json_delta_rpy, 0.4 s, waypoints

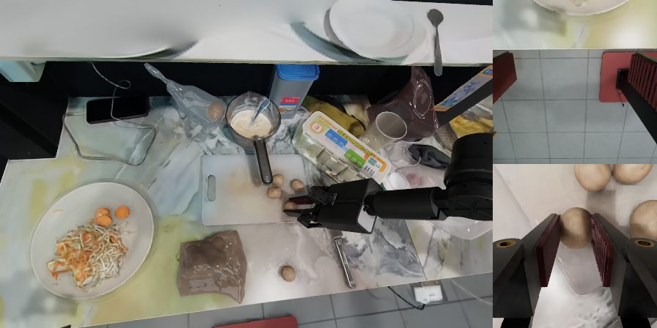R 563 -20 37, 24 34 -91, 82 -57 0, 26. L 370 463 143, 0 1 -100, -2 -100 -1, 86. Camera 433 176 618, 40 -14 -91, -10 -99 11

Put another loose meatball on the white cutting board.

{"right": {"position": {"x": 1.3, "y": -0.3, "z": -6.0}, "rotation": {"roll": 0.0, "pitch": 0.0, "yaw": -0.1}, "grip": 0.50}, "left": {"position": {"x": -0.1, "y": 0.1, "z": 0.0}, "rotation": {"roll": 0.0, "pitch": -0.1, "yaw": 0.0}}}
